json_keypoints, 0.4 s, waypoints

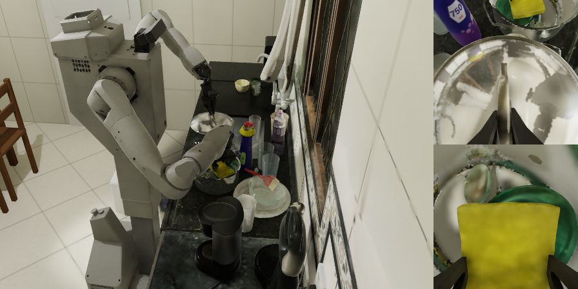R 411 16 89, -11 13 -99, 76 65 0, 70. L 324 276 230, 29 -51 -81, -88 -48 0, 13. Camera 646 -1518 1281, -14 81 -56, 99 16 0
{"right": {"points": [424.2, -0.4, 206.8, 376.9, -14.0, 88.4, 445.1, 45.1, 88.7]}, "left": {"points": [289.3, 337.1, 327.5, 309.3, 267.8, 230.2, 337.9, 283.5, 230.3]}}

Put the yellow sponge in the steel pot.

{"right": {"points": [423.4, -0.3, 193.5, 377.7, -12.6, 75.4, 441.1, 43.3, 75.3]}, "left": {"points": [289.4, 337.1, 327.4, 314.8, 270.9, 230.2, 332.3, 280.5, 230.2]}}
